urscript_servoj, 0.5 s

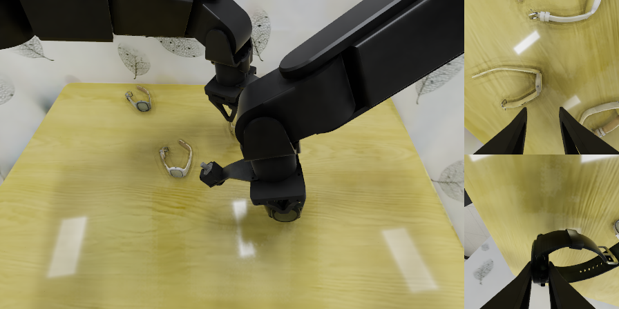R joints -97 12 118 -124 -109 -17 73, 320 -56 114, -29 -27 -92, 96 -9 -28, 18. L joints 89 -15 -108 77 73 -54 -59, 541 23 86, -8 -5 -100, -88 47 5, 36. Torso joints 120. Base. Camera 219 24 443, 51 1 -86, 0 -100 -1
servoj([-1.6951, 0.2020, 2.0566, -2.1674, -1.8976, -0.2982, 1.2812]) # right
rq_move(210) # right
servoj([1.5469, -0.2598, -1.8794, 1.3407, 1.2678, -0.9393, -1.0275]) # left
rq_move(163) # left
set_torso([0.120])
set_base([0.000, 0.000, 0.0000])

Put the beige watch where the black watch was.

rq_move(255) # right
servoj([1.5000, -0.2407, -1.8746, 1.3370, 1.1975, -0.9368, -1.0025]) # left
rq_move(162) # left
set_base([0.000, 0.000, -0.0003])
